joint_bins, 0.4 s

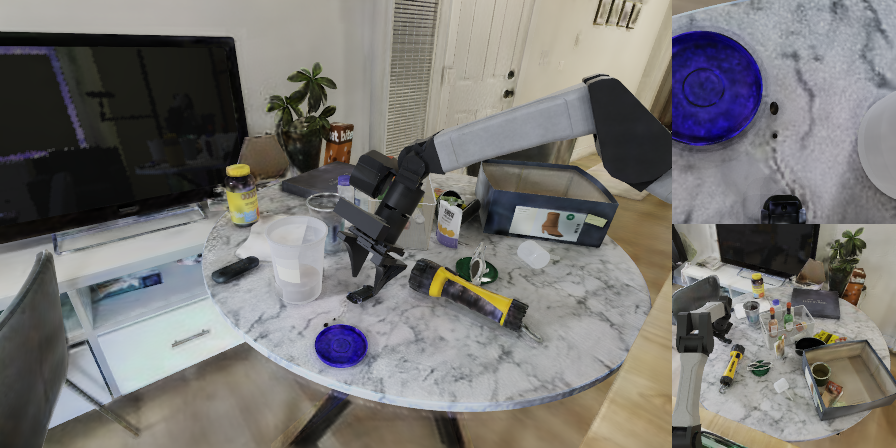R joints 21 153 128 -46 -27 -71, 518 237 46, 11 53 -84, 98 6 17, 51. Camera 161 615 433, 68 -57 -46, -64 -76 0

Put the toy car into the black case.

129 132 129 133 128 130 181
